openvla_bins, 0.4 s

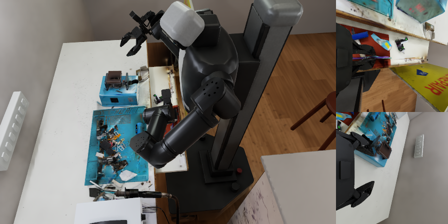R -262 -347 1410, -72 66 21, -47 -70 54, 92. L 19 20 1420, 7 3 100, 99 -14 -7, 11. Camera 1107, 0 -61 -79

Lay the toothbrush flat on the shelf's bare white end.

128 128 128 128 128 128 255 129 124 105 127 124 124 0
